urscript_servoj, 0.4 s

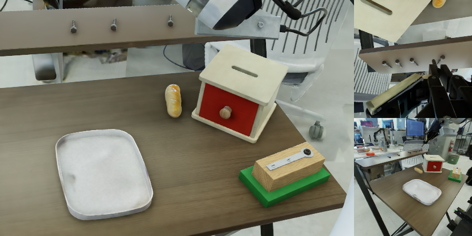R joints 3 27 -3 -113 41 183 -39, 750 -60 234, 65 -4 -76, 4 100 -1, 12. Camera -97 213 690, 74 -22 -63, -17 -98 15
servoj([0.0610, 0.4786, -0.0557, -1.9792, 0.7132, 3.1922, -0.6728])
rq_move(219)

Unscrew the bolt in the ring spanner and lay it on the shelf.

servoj([0.0140, 0.6947, 0.0890, -1.7806, 0.7205, 3.4116, -0.6574])
rq_move(254)
